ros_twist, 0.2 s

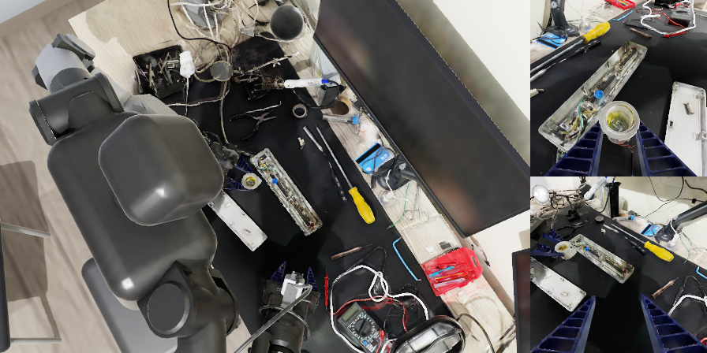R 215 -232 157, 61 61 -50, 71 -71 0, 58. L 239 29 53, 51 -72 -47, -81 -58 0, 39. Camera 92 -287 1471, 13 21 -97, 85 -52 0

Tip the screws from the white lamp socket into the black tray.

right_twist: {linear: {x: 0.000, y: 0.000, z: 0.000}, angular: {x: 0.00, y: 0.00, z: 0.00}}
right_gripper: {position: 0.059}
left_twist: {linear: {x: -0.043, y: 0.096, z: 0.092}, angular: {x: 0.20, y: 0.04, z: 0.14}}
left_gripper: {position: 0.000}
